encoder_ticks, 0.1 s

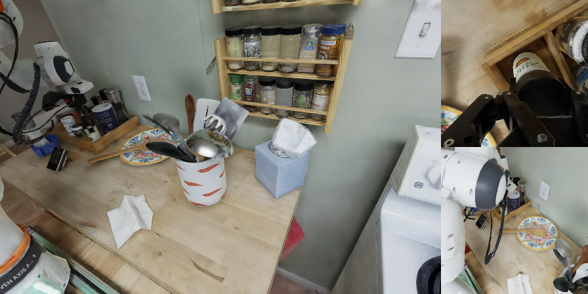R joints 19 21 21 -117 -12 137 76, 459 383 91, 0 0 -100, 49 87 0, 49. Camera 36 -538 530, 68 43 -59, 47 -88 -9
2269,2292,2288,718,1909,3610,2917,49

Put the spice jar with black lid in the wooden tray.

2267,2285,2290,714,1912,3609,2915,72
